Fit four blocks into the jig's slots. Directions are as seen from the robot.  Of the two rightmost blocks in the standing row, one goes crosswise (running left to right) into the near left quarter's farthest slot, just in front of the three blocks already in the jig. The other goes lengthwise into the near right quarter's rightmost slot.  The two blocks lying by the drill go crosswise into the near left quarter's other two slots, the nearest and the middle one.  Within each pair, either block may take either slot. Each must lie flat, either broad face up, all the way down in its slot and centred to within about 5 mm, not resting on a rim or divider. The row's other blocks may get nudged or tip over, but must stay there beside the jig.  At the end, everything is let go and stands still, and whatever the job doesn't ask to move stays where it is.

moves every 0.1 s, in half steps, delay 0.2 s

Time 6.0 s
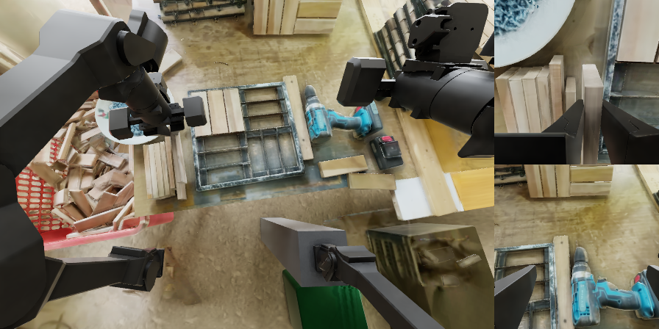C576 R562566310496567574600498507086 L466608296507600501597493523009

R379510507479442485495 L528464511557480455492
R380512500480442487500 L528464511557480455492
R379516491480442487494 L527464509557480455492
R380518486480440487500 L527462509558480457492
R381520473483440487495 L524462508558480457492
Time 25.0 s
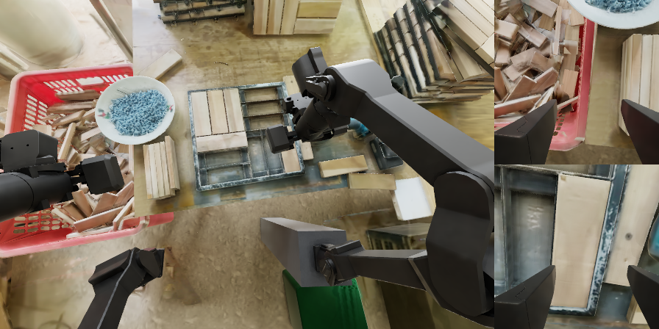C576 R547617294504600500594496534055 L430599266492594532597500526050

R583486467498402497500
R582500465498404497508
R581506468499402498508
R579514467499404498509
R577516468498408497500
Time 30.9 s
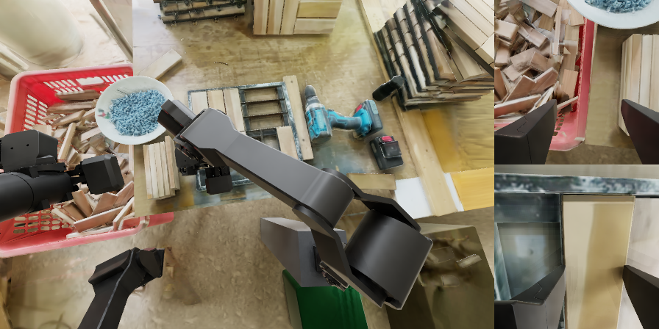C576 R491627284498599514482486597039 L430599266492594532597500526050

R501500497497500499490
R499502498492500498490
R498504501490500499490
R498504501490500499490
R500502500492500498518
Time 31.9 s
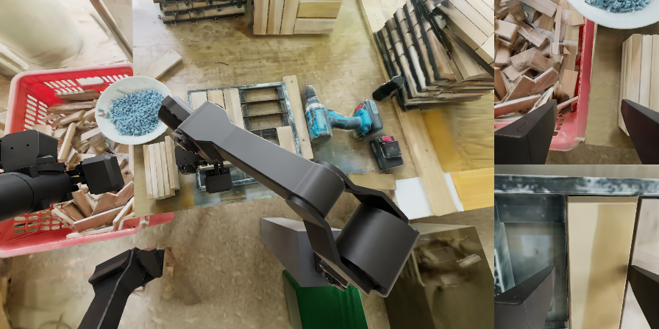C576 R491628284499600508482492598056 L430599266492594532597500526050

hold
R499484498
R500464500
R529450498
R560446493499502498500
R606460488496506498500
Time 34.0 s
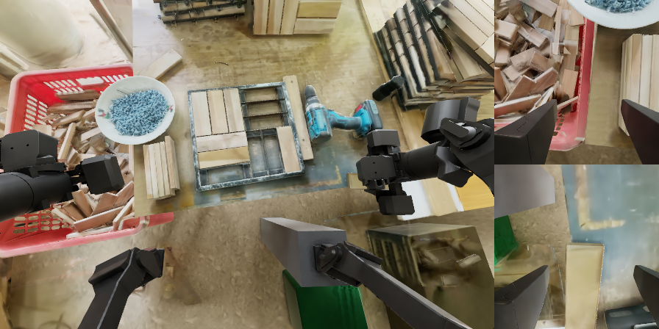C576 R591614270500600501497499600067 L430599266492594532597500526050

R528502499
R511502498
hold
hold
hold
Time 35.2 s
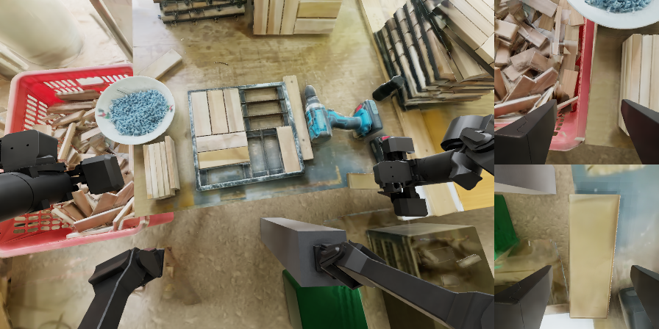C576 R603622269499600500500500600055 L430599266492594532597500526050

R502520499
R500522500
R501512502500500500473
R499504498500500500473
R500500500500500500486
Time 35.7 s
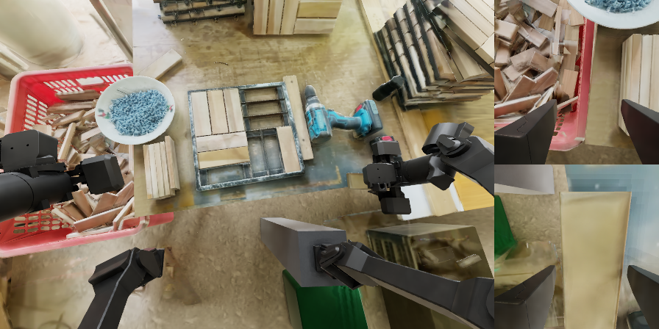C576 R603630270499600500501500600049 L430599266492594532597500526050

R500500500500500500491
R501500502500500500491
R500500500500500500491
R500480500
R500458500
R494432502
R488416500
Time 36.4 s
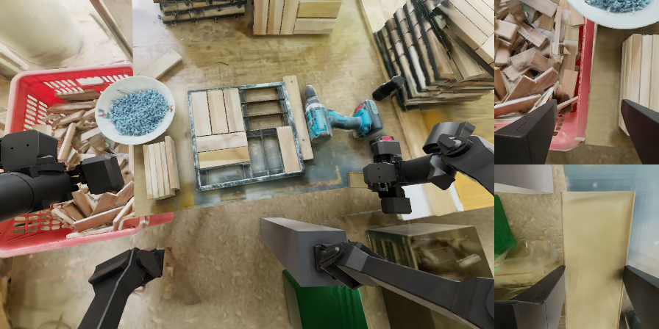C576 R603628270499600500501500600039 L430599266492594532597500526050

R452430499500498500490
R420450501501496502490
R385474501502492503490
R370486499504492502490
R361494500502492503490
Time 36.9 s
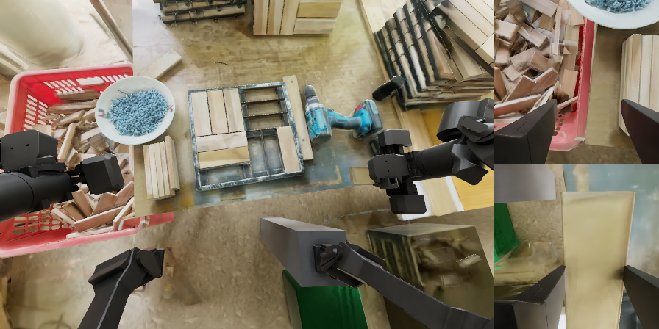C576 R592612271499600500498500600039 L430599266492594532597500526050

R361494500502492503490
R361496500501492502490
R361500500501492502490
R362504502503494501490
R363508501503496501490
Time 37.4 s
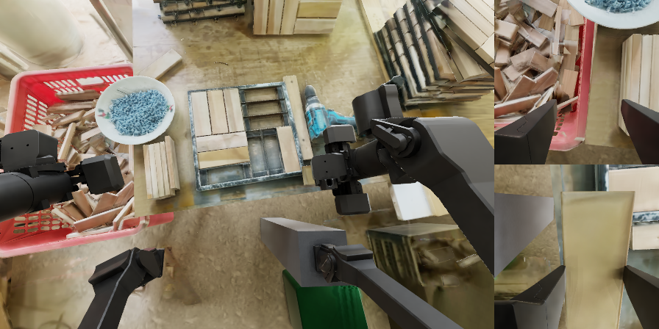C576 R558610271499600502491498600039 L430599266492594532597500526050

R362512502501496502490
R362514502501494502490
R363518504
R362516502503496501490
R366516502501496502490
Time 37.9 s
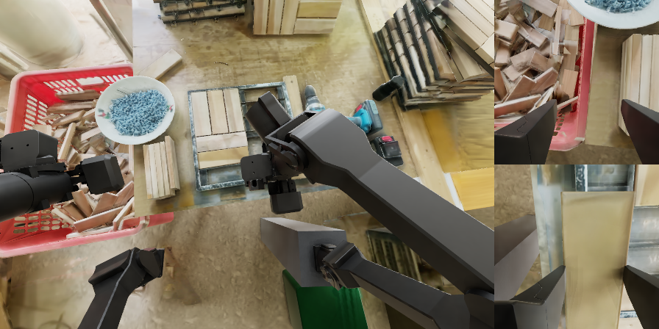C576 R524614272499600504486496599039 L430599266492594532597500526050

R371516501501496502490
R407510502
R439506501503498501490
R475504502
R492502503
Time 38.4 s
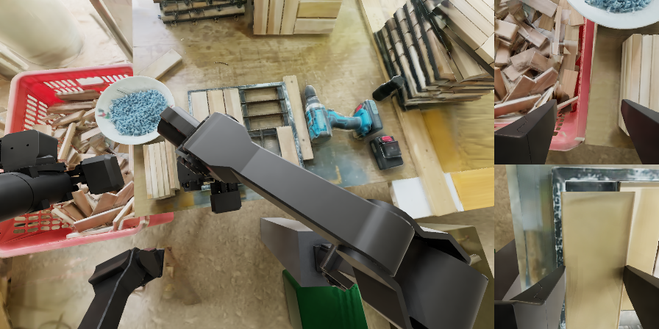C576 R495618272499600505483495598039 L430599266492594532597500526050

hold
hold
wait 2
R500520500
R501542497498500501490
R502538496
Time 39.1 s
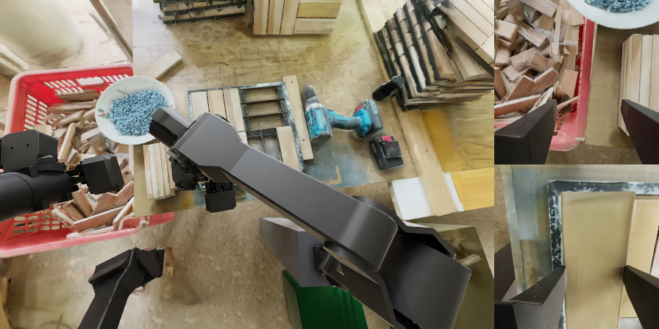C576 R493619273499600506482494598039 L430599266492594532597500526050

R502522499
R500512500
R500512500
R501510497
R501504497
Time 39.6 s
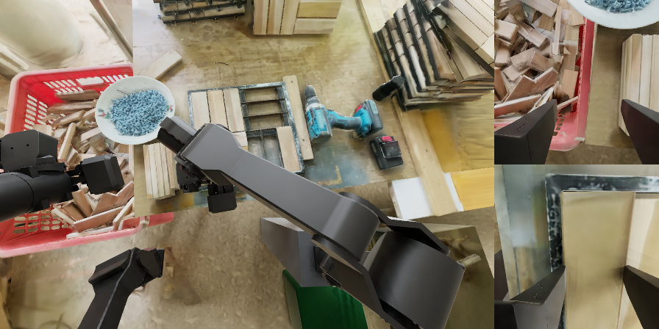C576 R493625272499600506482494598039 L430599266492594532597500526050

R502502496
R501500494
R501502497496500500490
R499504503490500499490
R499506503486498497490
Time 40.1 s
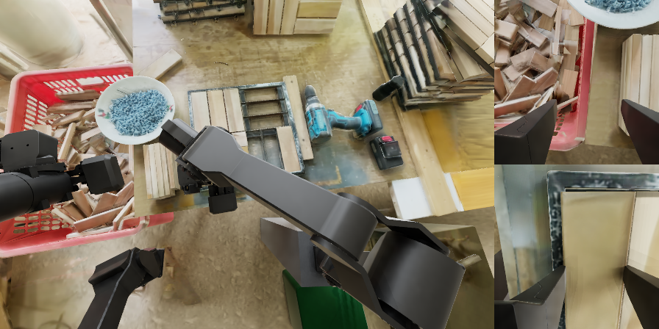C576 R494626272499600506483494598039 L430599266492594532597500526050

R499504503486498497490
R501502502492500498518
R500502500496500500518
R500502500500500500513
hold
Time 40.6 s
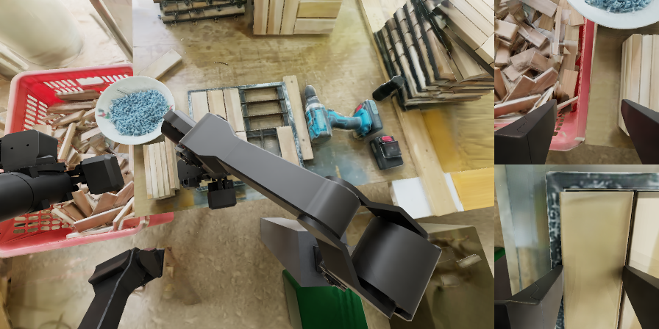C576 R494627272500600497483503598051 L430599266492594532597500526050

hold
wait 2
R500480500
R500460500
R507424507501500502507
R516400514502500499507
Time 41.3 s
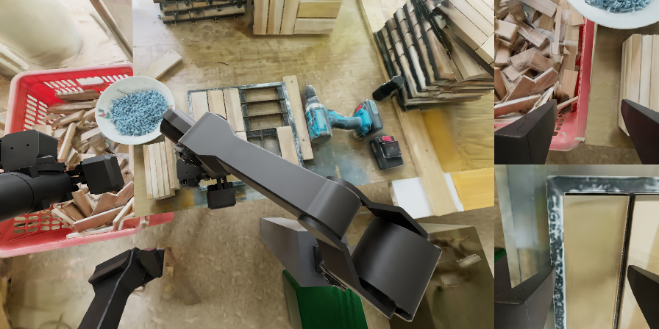C576 R493625272499600497482503598055 L430599266492594532597500526050

R529386524503502498517
R537384529503502498513
R531412523503500501511
R521440515
R509476506
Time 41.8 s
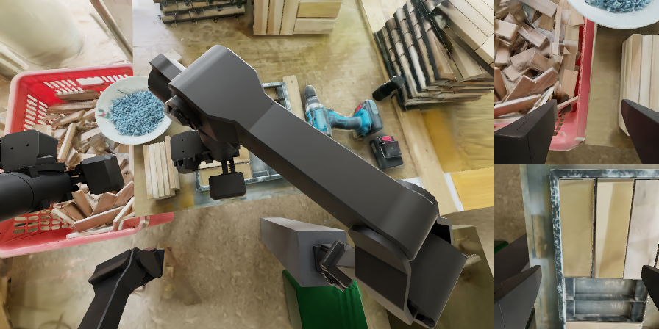C576 R499600277500600498484502599077 L430599266492594532597500526050

R504492502
hold
hold
hold
hold
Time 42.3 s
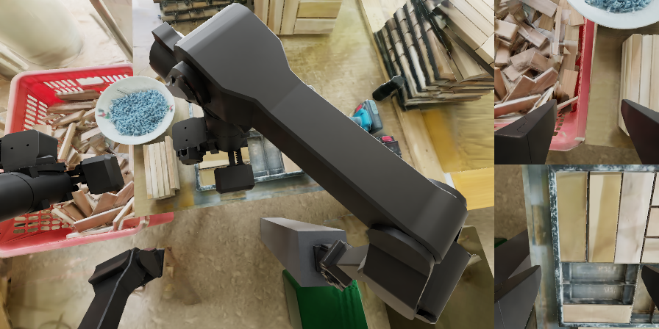C576 R500594279500600499483501599078 L430599266492594532597500526050

hold
hold
hold
hold
hold
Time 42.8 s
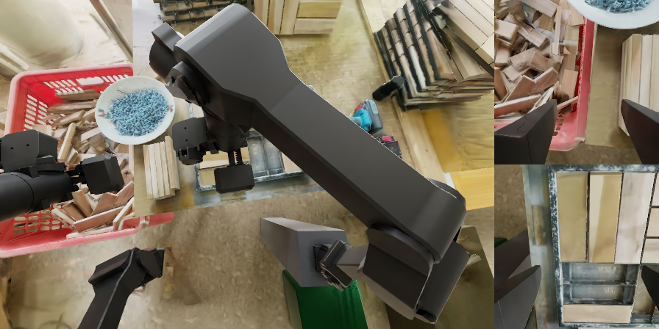C576 R500595279500600499483501599078 L430599266492594532597500526050

hold
hold
hold
hold
hold
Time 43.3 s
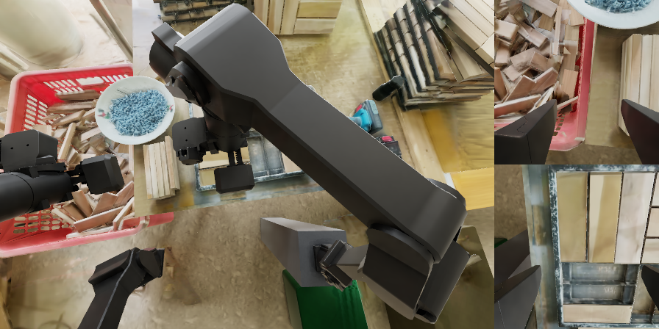C576 R500595279500600499483501599078 L430599266492594532597500526050

done
